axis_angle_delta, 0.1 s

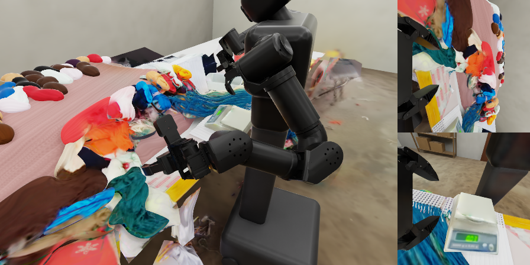R 180 -303 174, -62 20 -76, 78 6 -63, 94. L 262 426 219, 74 -36 -58, -41 -91 5, 94. Camera -113 920 736, 35 -75 -56, -91 -42 0

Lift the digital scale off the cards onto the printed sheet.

right position: 0.0 0.0 0.0; rotation: -0.58 -0.63 0.51 0.1
left position: 0.0 0.0 0.0
